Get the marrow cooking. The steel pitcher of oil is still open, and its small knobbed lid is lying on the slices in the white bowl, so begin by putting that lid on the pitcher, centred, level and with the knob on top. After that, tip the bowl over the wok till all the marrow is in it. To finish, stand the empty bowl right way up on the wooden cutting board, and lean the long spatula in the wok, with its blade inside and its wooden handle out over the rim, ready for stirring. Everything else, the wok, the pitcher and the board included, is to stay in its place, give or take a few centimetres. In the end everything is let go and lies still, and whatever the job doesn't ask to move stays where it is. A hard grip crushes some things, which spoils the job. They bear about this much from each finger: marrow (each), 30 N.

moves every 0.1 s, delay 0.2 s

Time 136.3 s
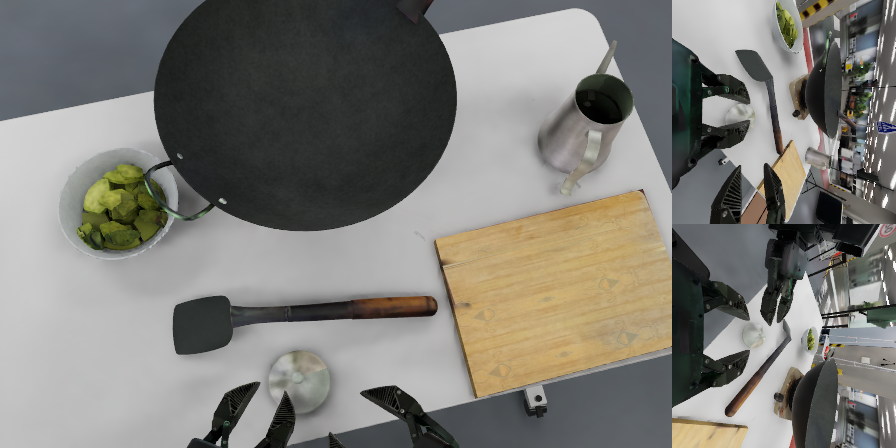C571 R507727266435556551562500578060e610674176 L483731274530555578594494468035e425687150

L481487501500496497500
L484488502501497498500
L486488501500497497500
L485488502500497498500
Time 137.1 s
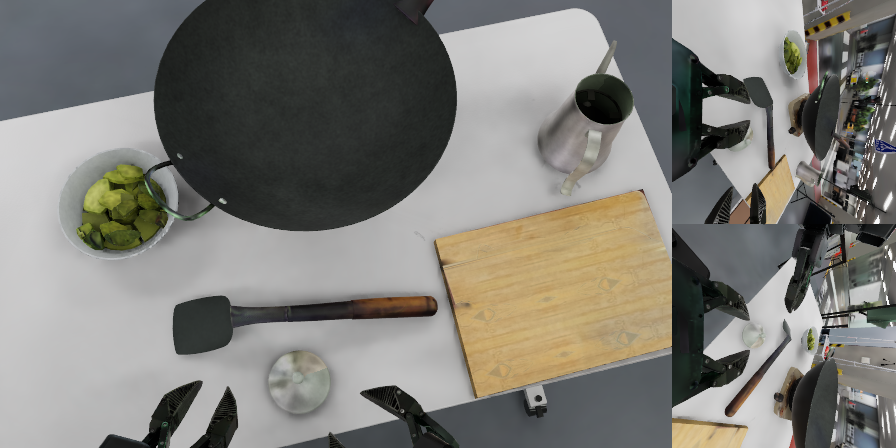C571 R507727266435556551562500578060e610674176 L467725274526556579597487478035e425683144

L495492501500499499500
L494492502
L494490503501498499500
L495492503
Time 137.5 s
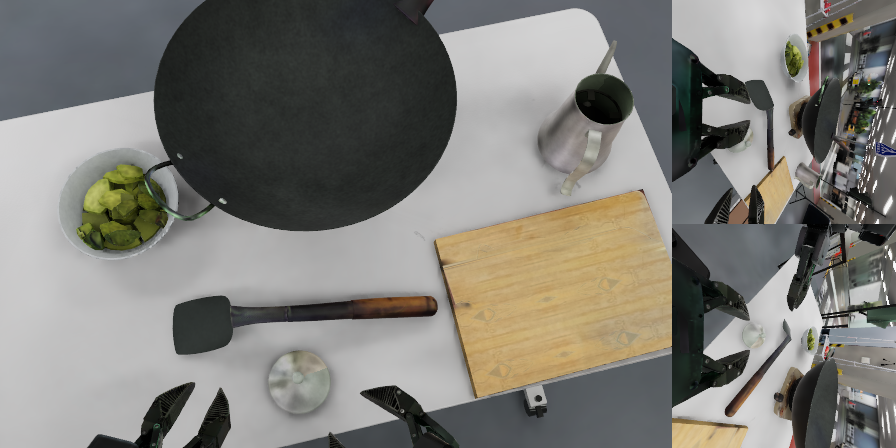C571 R507727266435556551562500578060e610674176 L465724273525557578597486479035e425683144

L498493503
L500495501
L501495501
L502495501
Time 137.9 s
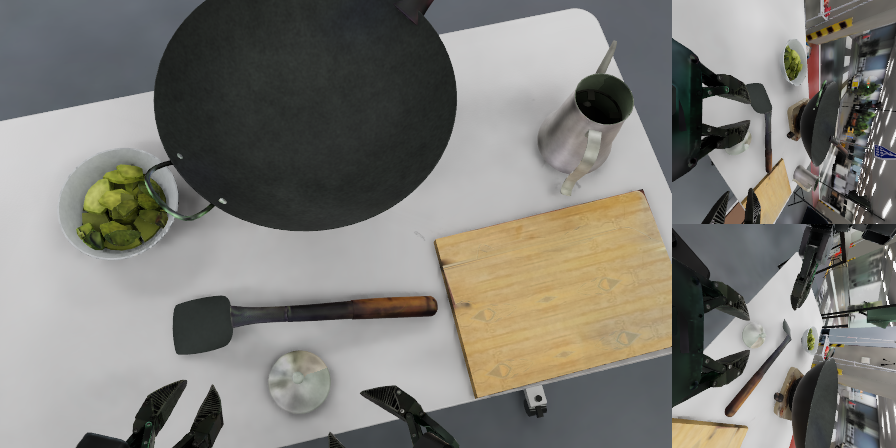C571 R507727266435556551562500578060e610674176 L463723274524557579597485481035e425683144

L502495502
L501495502
L501496501
L501497501
hold
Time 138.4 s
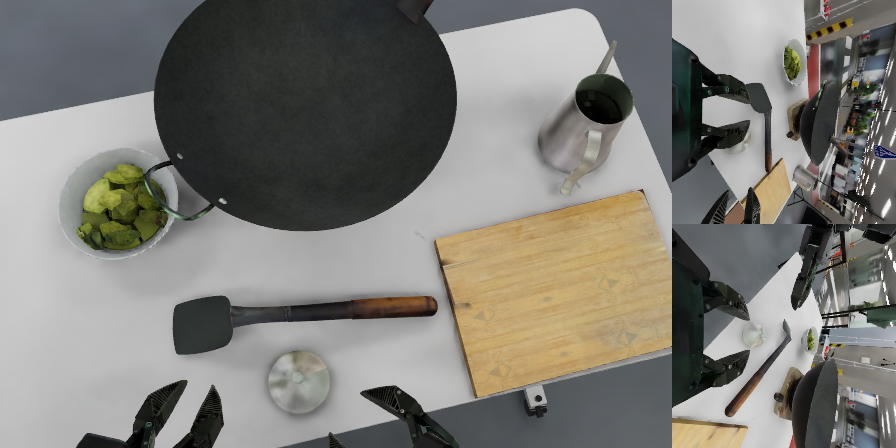C571 R507727266435556551562500578060e610674176 L463722274524556579597485481035e425683144

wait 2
R493506505500500500494
R486512510500500500494
R480516515501500500489
R476518517501500500492
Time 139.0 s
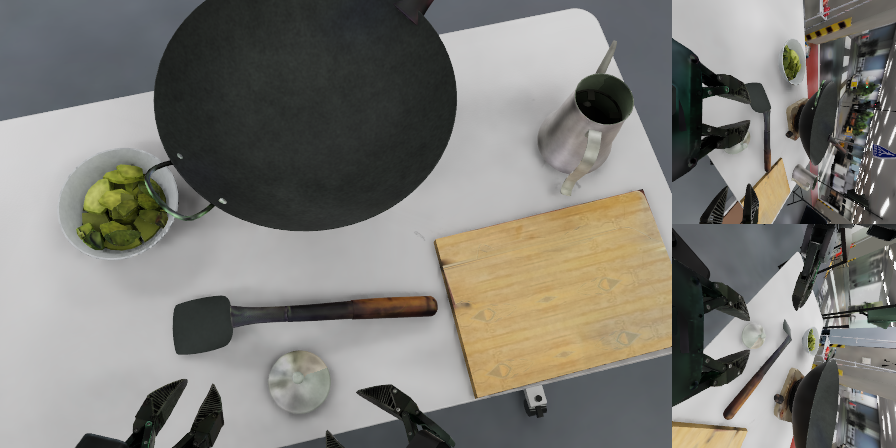C571 R505729267435557551562501578058e608676177 L464722274524556579597485481035e425683144

R475519518500501500486
R475518518500501500489
R479516515500500500491
R482514513500500500495
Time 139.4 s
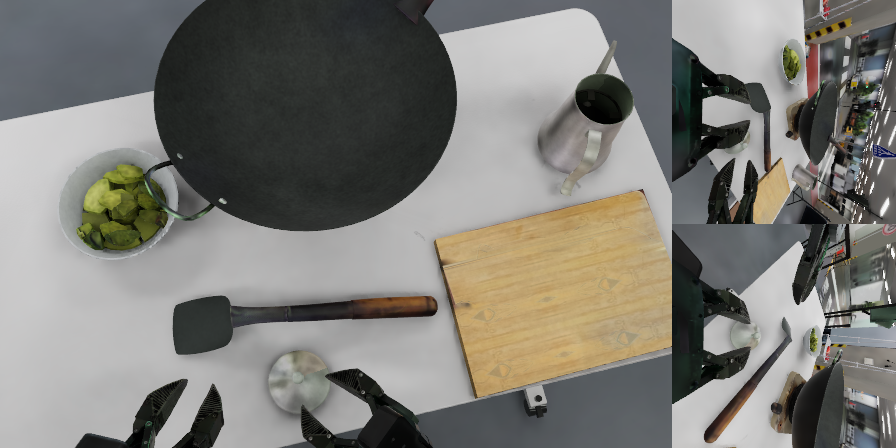C571 R497736274436557552562500578045e600685184 L464722274525556579597485481035e425683144

R487510510
R489506508
R494503504500500501461
R497500501500500501461
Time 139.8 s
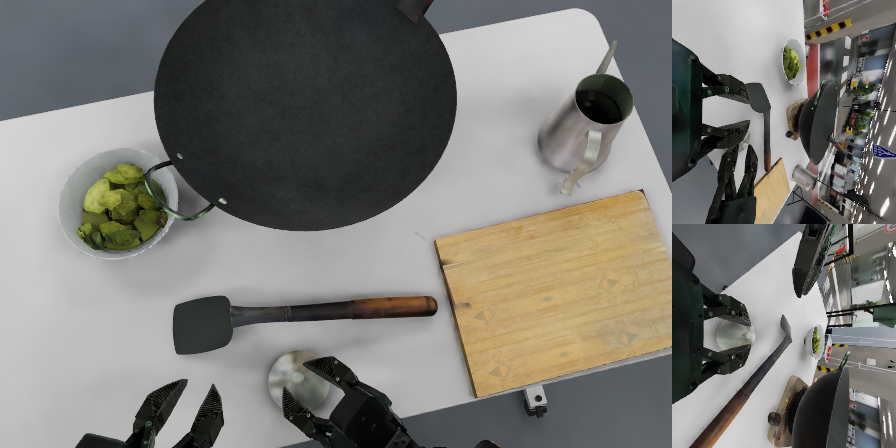C571 R491742279436557552563500578038e594689189 L464722274525556579597485481035e425683144

R499499500500500500472
R499499500500500500485
R499500500500500500484
R499500500500500500485
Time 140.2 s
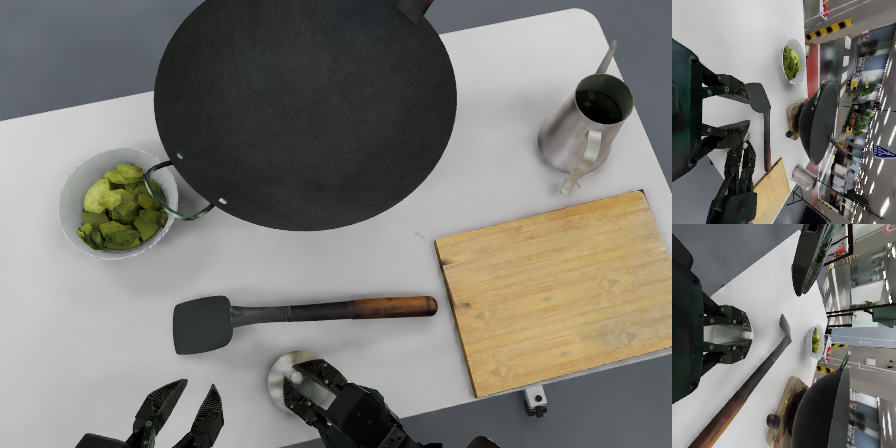C571 R490742279436557551562500578016e593690190 L464722274525556579597485481035e425683144

R499491500
R500482500
R499470502
R499465502
R499471503
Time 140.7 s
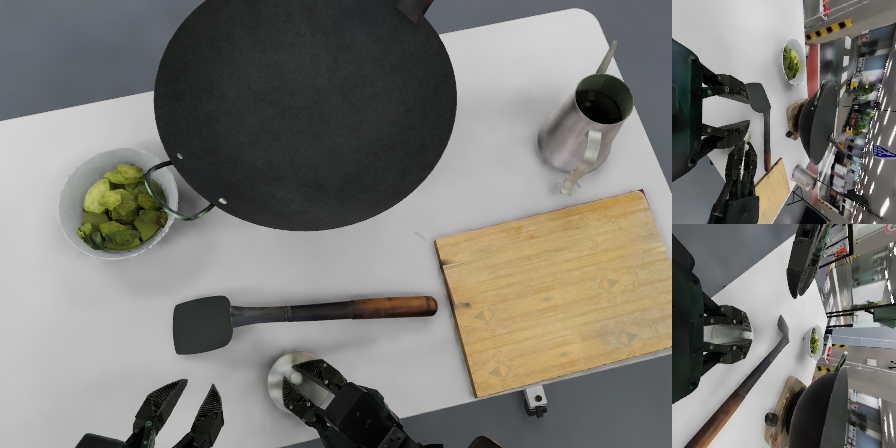C571 R490738279436558551562500578016e593690190 L464722274525556579597485481035e425683144

R499479503
R500490501
R499494502
R499498501
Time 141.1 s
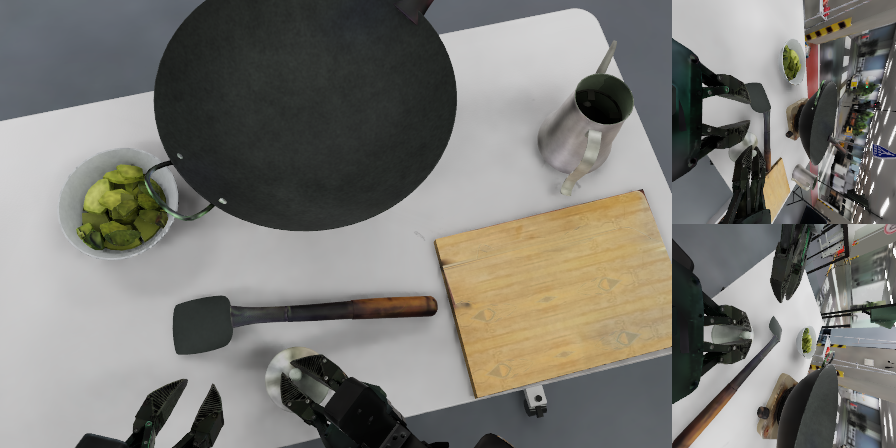C571 R490729279436557551562500578016e592690191 L464722274525556579597485481035e425684144

R499498501
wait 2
R509494504500502501490 L491501507499498498500
R518490507500504501490 L483502513499495496500
R526488510500505500490 L472503520498493496500
R530487511500506499490 L471504522497493495500
